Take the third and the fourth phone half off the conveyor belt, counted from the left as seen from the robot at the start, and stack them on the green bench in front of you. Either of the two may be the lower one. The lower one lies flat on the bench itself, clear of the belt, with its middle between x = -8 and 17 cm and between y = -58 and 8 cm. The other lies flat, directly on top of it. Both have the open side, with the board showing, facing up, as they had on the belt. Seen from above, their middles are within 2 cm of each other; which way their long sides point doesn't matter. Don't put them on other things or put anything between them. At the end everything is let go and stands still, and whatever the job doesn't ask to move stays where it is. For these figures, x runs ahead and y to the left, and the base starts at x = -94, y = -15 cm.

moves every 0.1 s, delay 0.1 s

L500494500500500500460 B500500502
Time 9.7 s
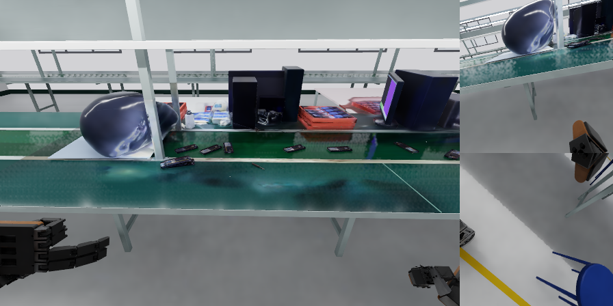C528 R638646344501583556400500502150e638637247 L372644371500559581584457532151e342636293 E500528

L500488500500500500460
L500486501500500500465e486495495
L500486501501500500466e481493491
L500488498
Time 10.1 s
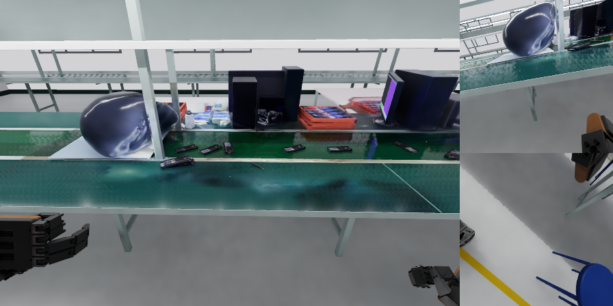C528 R638646344501583556400500502150e638637247 L372639371500559581584457532077e339635293 E500528

L500488499
L500493500e490495497
Le491496495
hold
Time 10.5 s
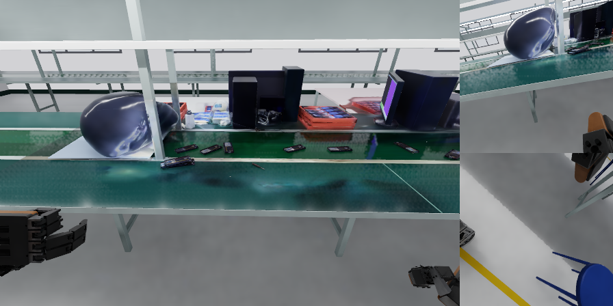C528 R638646344501583556400500502150e638637247 L372635371500558581584457532077e335633292 E500528

hold
hold
hold
hold
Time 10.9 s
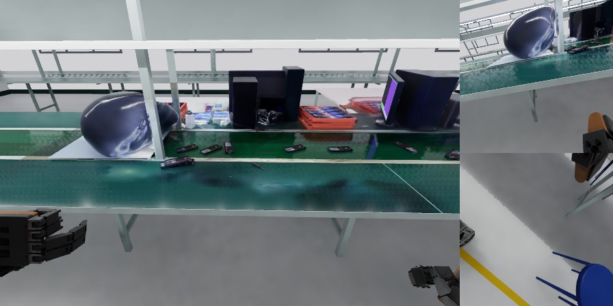C528 R638646344501583556400500502150e638637247 L372635371500559581584457532077e335633291 E500528

L500499502e499499501
L501499505499499499500e500500502
L502498509499497498500e503501502
L503496515500495497500e504502502
L504495519500494496500e505502503
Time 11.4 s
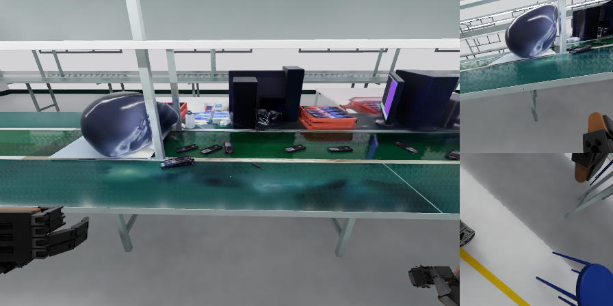C528 R638646344501583556400500502150e638637247 L372635373499559580583456534077e335633292 E500528

L504495523500493494500e506502505
L504494528499492493500e508502506
L504493531499491493500e509502508
L504493533499489493500e510502507
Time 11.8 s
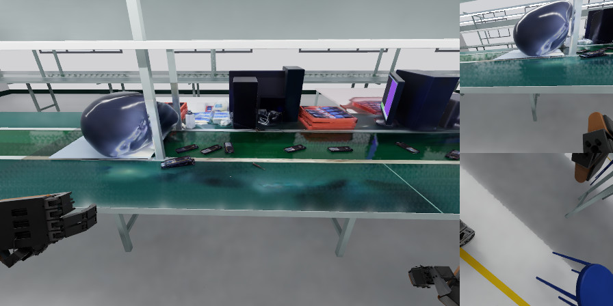C528 R638646344501583556400500502150e638637247 L374632385494560580573449545077e338634294 E500528

L504493536498488492500e511502508
L503493538498489491500e511501510
L502493541497487490500e512501511
L502494541497486490500e514501510
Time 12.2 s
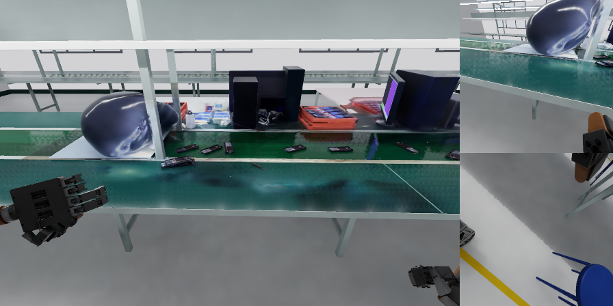C528 R638646344501583556400500502150e638637247 L375629402487564576556442559077e343635298 E500528

L501495541497486490500e514501511
L500496542496486490500e515499513
L500498542495486490500e515499514
L500499541494486489500e515498513
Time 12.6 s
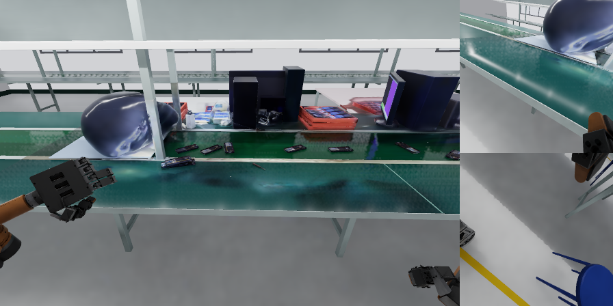C528 R638646344501583556400500502150e638637247 L374627421482571568533439572077e349635303 E500528

L500501540494485489500e517498513
L500503538494485490500e518498513
L500505536493485490500e518497514
L501506534493485490500e518496514
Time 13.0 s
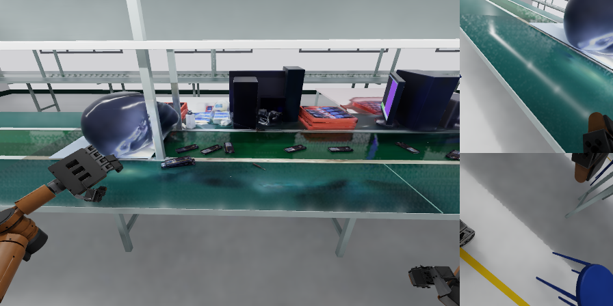C528 R638646344501583556400500502150e638637247 L373629438479580556504444582077e356634309 E500528

L502507531493485491500e518495514
L503508528492485491500e518494514
L504509524492485491500e518493514
L505509521492485492500e518492513
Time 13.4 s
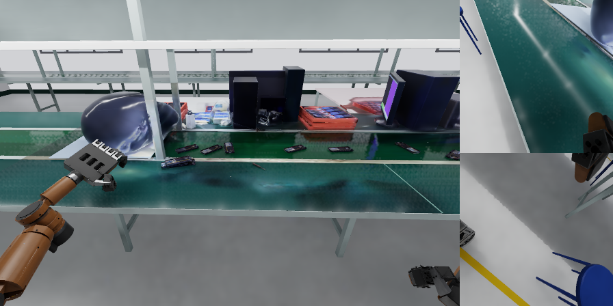C528 R638646344501583556400500502150e638637247 L373633451479589541477455586077e364631315 E500528

L506509517491486493500e518491514
L506508513492487494500e517491513
L506507511493486495500e517490512
L508506507492487495500e516490512
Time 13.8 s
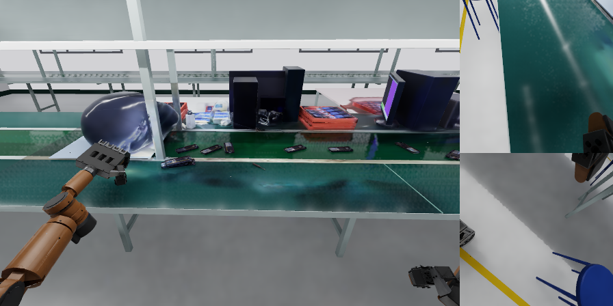C528 R638646344501583556400500502150e638637247 L374637458481595524453469583077e372628320 E500528

L510505503492487495500e515490511
L508503500493487497500e516490510
L507501497494488498500e516489509
L508500495494488497500e515489509
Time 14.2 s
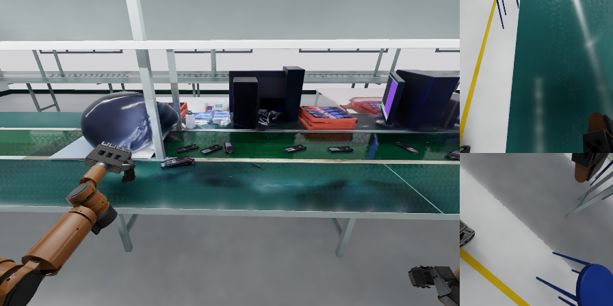C528 R638646344501583556400500502150e638637247 L377640458484598509435482574077e379623325 E500528

L507498493494488498500e514488509
L507496491495488499500e513488508
L506495489496489499500e512489507
L506494488496489499500e512490506
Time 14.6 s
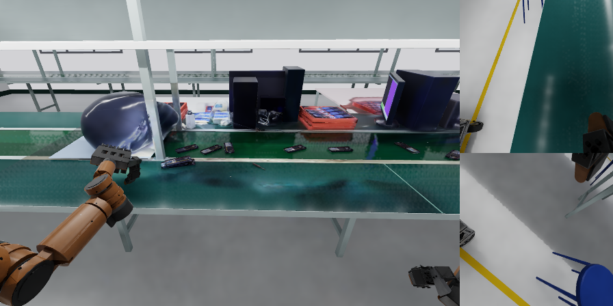C528 R638646344501583556400500502150e638637247 L380639455486599498422490562077e385618329 E500528

L505493487496490500500e511489506
L505491487497491500500e510490505
L505492487498491500500e509491505
L504491487498492500500e508491504
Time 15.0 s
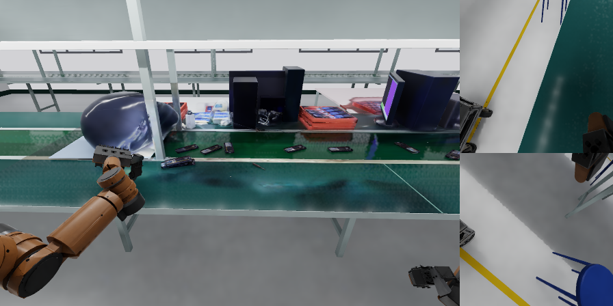C528 R638646344501583556400500502150e638637247 L381636449487599490413494549077e389614331 E500528

L503491487498492500500e508492504
L503492488499493500500e507492503
L502493490499495501500e505494503
L502494492499495501500e504494502
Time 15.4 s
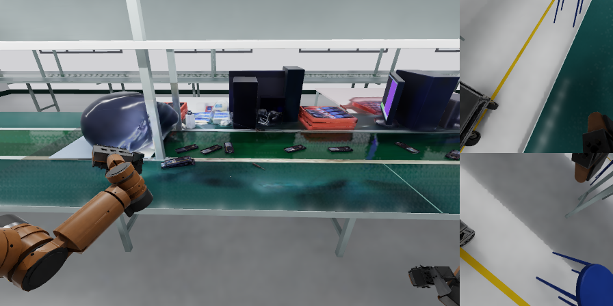C528 R638646344501583556400500502150e638637247 L382633444488598487408494540077e392611332 E500528

L501495493499496500500e504495502
L501496495e502498501
L501498497500499500500e501499500
Le501499501
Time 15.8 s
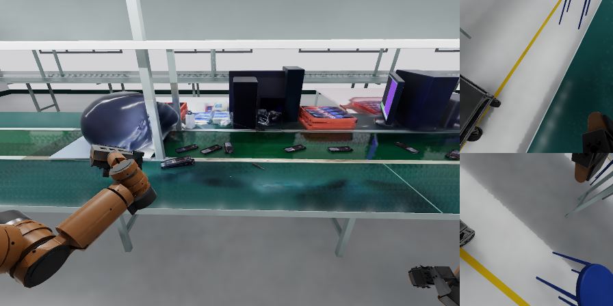C528 R638646344501583556400500502150e638637247 L383631441489598485406494535077e393609333 E500528

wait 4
B505499495
B510497489
B514496484
B518495481
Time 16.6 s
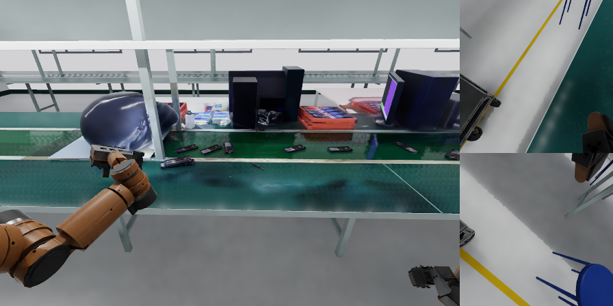C528 R638646344501583556400500502150e638637247 L383631441488598485406494535077e394609334 E500528

B520494478
B521494477
B521494477
B522494476
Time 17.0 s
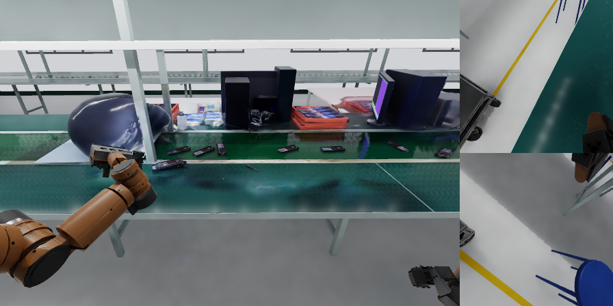C527 R638641341502583556400500503150e637632244 L385626441488598485407494536077e394604334 E500528

B517495481
B517495481
B517494480
B519494479
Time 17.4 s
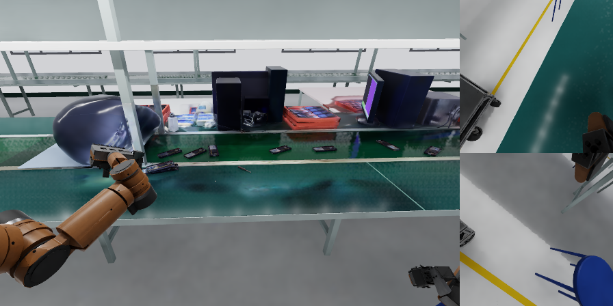C527 R643643341501583556400500502150e643634244 L388628438488598485406494534077e399606331 E500528

B521493478
B517494482
B517494482
B517495481
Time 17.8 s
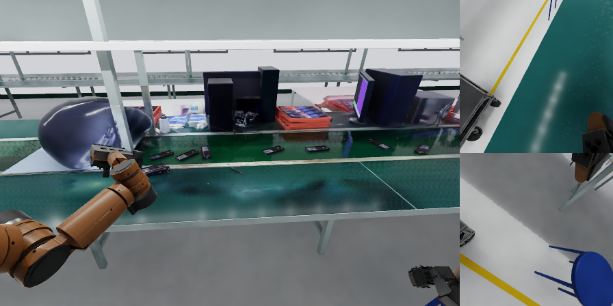C528 R639644340502583556400500503150e638635243 L385629439488598485407494535077e395607332 E500528

B519494479
B520494478
B521494477
B522494476
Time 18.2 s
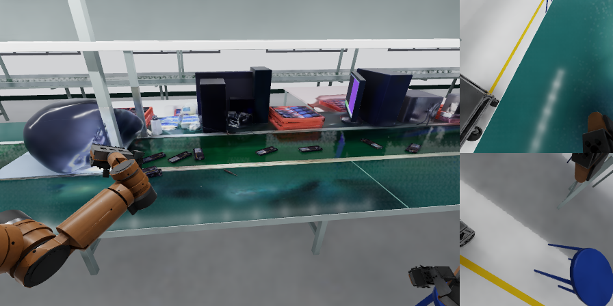C528 R641643340501583556400500502150e641634243 L386628436488598485406494534077e397606329 E500528

B517495481
B517495481
B517495480
B519494479
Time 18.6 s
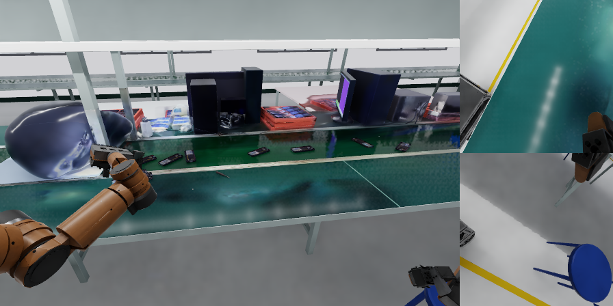C527 R640642341501583556400500503150e640633244 L386627439488598485407494535077e396605332 E500528

B521494478
B517495482
B517495482
B517495480
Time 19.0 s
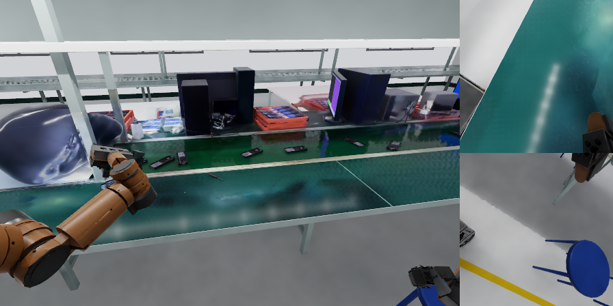C527 R639639343501583556400500501150e640630246 L384624439488598485406494534077e395602332 E500528

B519494479
B521494478
B517495482
B517495482
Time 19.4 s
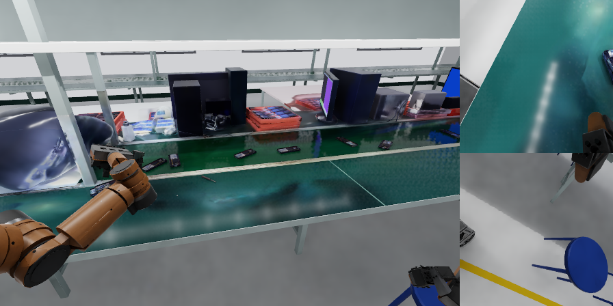C528 R637644339501583556400500503150e637635241 L383629437488598485407494535077e393607330 E500528

B517495481
B519494479
B521494478
B522494477
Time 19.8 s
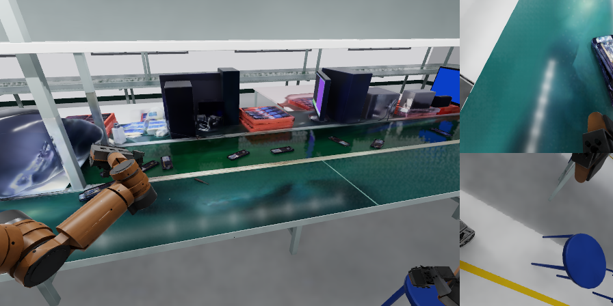C527 R640641337502583556400500503150e639632239 L387626437488598485407494536077e396604329 E500528

B517495481
B517495481
B517495480
B519494479
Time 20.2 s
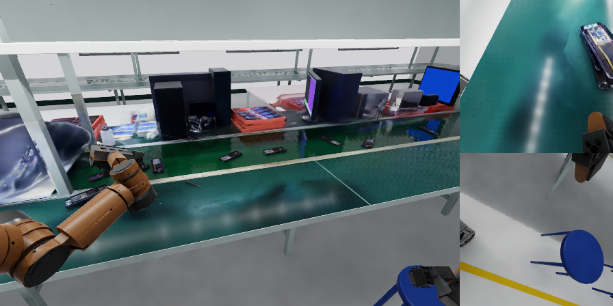C528 R642645340501583556400500502150e642636243 L387630437488598485406494535077e398608330 E500528

B522494478
B518495482
B518495482
B518495481
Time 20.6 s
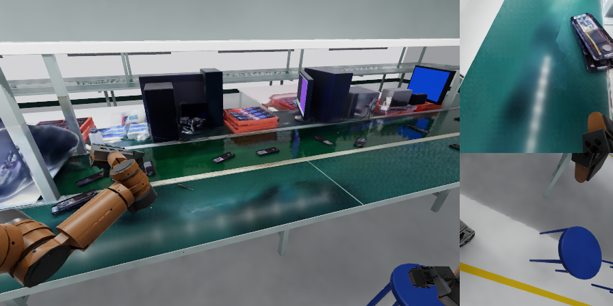C528 R642643342501583556400500503150e642634245 L388628441488598485407494535077e398606334 E500528

B519495479
B521494478
B517495482
B517495482
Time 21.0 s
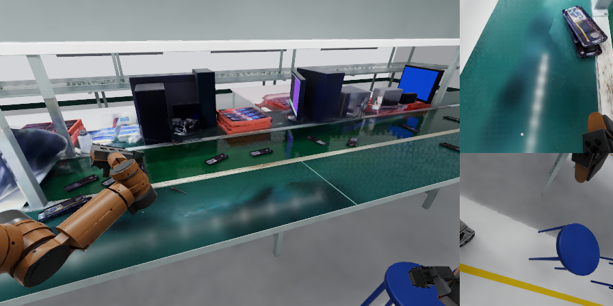C528 R640643340501583556400500502150e640634242 L385628437488598485406494535077e396606330 E500528

B518495480
B519495479
B521495478
B522494477
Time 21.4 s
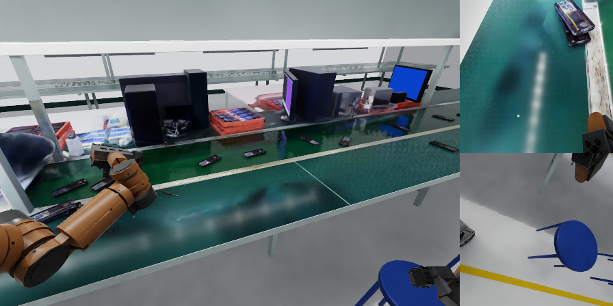C527 R638640341502583556400500503150e637631244 L384625440488598485407494535077e393603333 E500528

B517495482
B517495481
B518495480
B519495478
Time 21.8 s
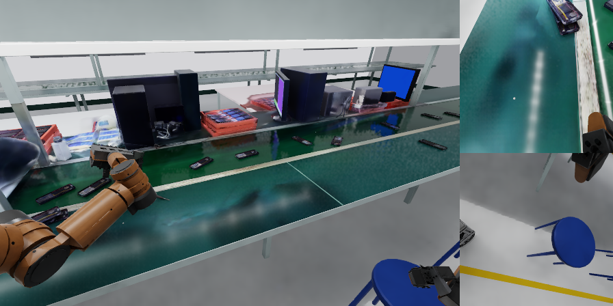C528 R639644339501583556400500503150e639635242 L385629438488598485407494535077e395607331 E500528

B522495478
B518496482
B518495482
B518495481
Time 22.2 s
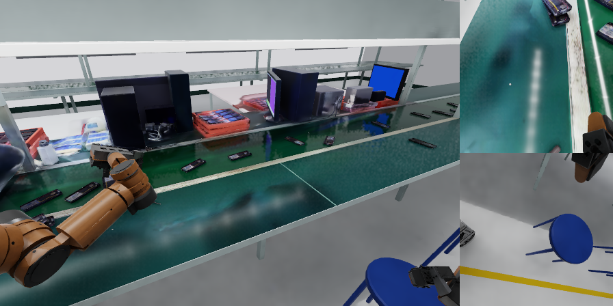C528 R642643343501583556400500502150e641634246 L387628441488598485406494535077e398606334 E500528

B519495479
B521494478
B522494477
B517496482
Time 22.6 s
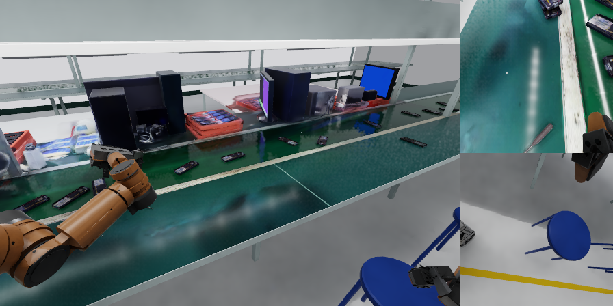C527 R640640340501583556400500502150e639631243 L386626438488598485407494535077e396604331 E500528

B517496481
B517496480
B519495479
B521494478
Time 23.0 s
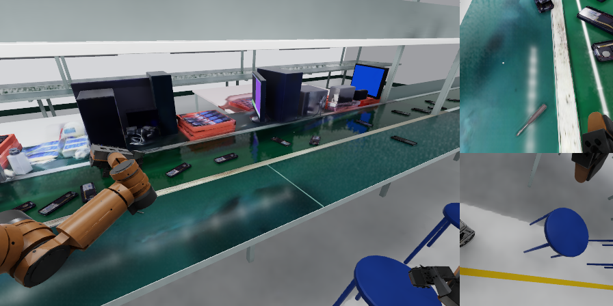C528 R639645339502583556400500503150e638636242 L385630439488598485407494536077e395608332 E500528

B518495482
B518495481
B518496480
B519495479
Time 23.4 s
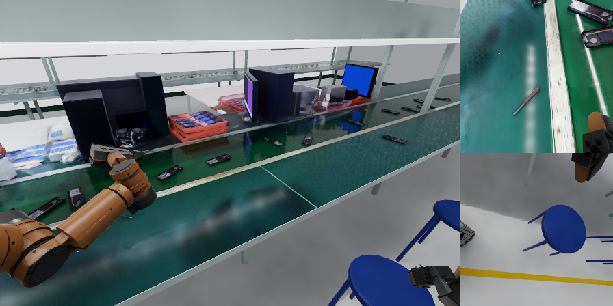C527 R639640342501583556400500502150e639631245 L384625439488598485406494535077e395603332 E500528

B521495478
B517496482
B518496482
B518496481
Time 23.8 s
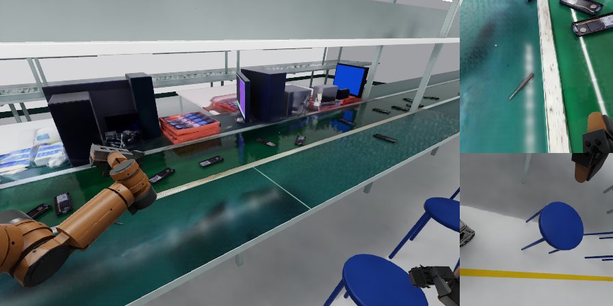C528 R638646337501583556400500503150e638637240 L384631435488598485407494535077e394609328 E500528

B520495479
B521495478
B517496482
B517496481
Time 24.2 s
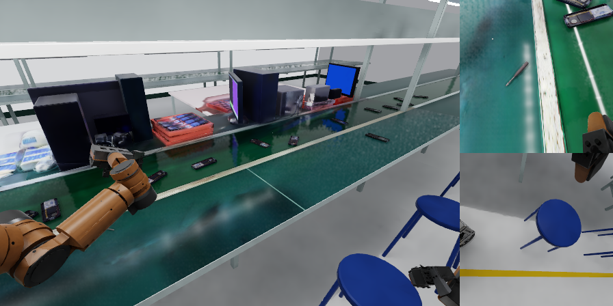C528 R638644340501583556400500502150e638635243 L384629438488598485406494535077e394607330 E500528

B518496480
B519495479
B521495478
B522495477
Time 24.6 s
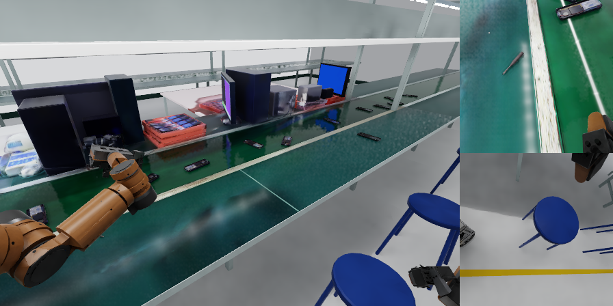C528 R638643339502583556400500503150e638635242 L384629438488598485407494535077e394607331 E500528

B517496482
B518496481
B518496480
B520496479
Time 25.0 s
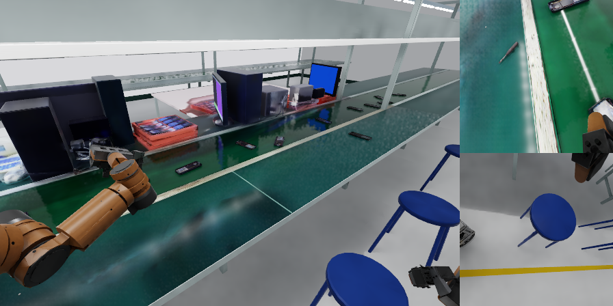C528 R639646339501583556400500502150e639637242 L384631436488598485406494535077e395609329 E500528

B522495478
B518496482
B518496482
B518496480
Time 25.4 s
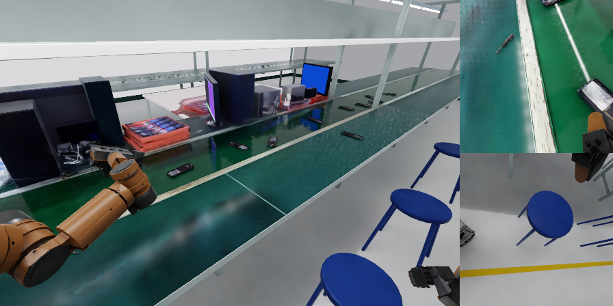C528 R639644341501583556400500502150e639635243 L385630437488598485406494535077e395608330 E500528

B515497484
B512497489
B508498492
B505499495
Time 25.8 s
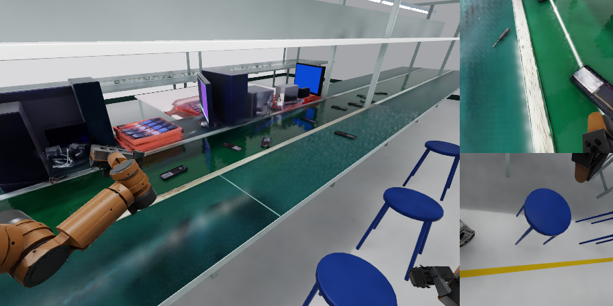C528 R642644342501583556400500502150e643635245 L387630438488598485406494534077e398608330 E500528

hold
hold
hold
hold
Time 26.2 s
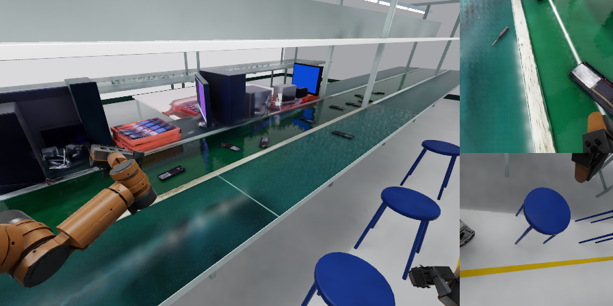C528 R640645340502583556400500503150e639636243 L386630439488598485407494535077e395609331 E500528

hold
L495503499500499500500
L490506498
L490507498500498500500
L491508498
L491509498
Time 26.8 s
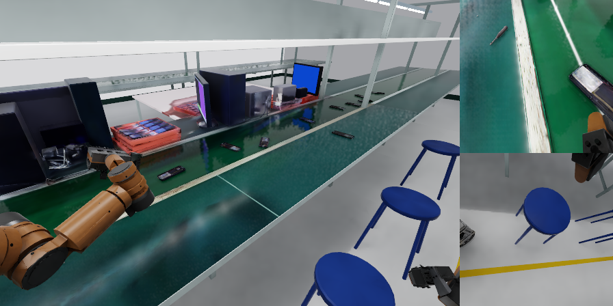C528 R640645340502583556400500503150e639636243 L383633438489598485406494533077e394610331 E500528

L492508499500499500500
L493509499
L492510498500499500500
L493509498
